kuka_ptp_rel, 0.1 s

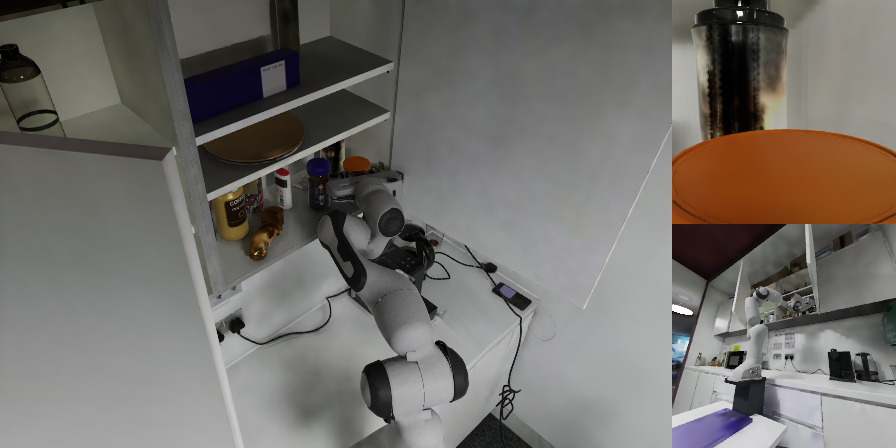R joints -21 -17 -7 -112 26 175 17, 509 -318 761, 89 -42 -18, -43 -90 1, 78. Camera -359 496 1584, 58 -49 -64, -65 -76 0

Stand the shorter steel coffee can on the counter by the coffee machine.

GRIP(78.0)
